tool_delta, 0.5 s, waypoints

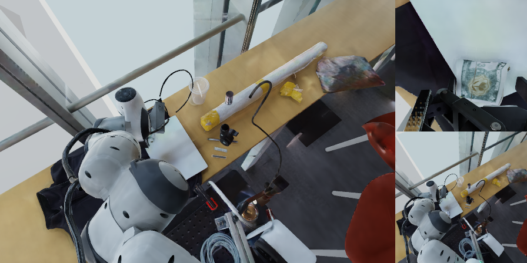R -227 943 408, 2 100 0, 7 0 -100, 88. Camera 967, 0 91 42, 100 0 0

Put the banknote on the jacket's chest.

R500508492500498499469
